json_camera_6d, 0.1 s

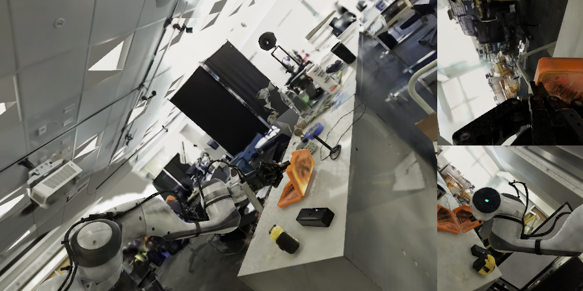R 248 69 873, 86 -48 -17, 51 78 38, 3. Camera 442, -75 -65 -8
{"arm": {"position": [0.248, 0.069, 0.873], "rotation": [0.049, 0.413, -0.909, 0.505, 0.775, 0.379], "gripper": 0.003}}

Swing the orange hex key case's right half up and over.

{"arm": {"position": [0.231, 0.072, 0.887], "rotation": [-0.053, 0.313, -0.948, 0.671, 0.714, 0.199], "gripper": 0.000}}
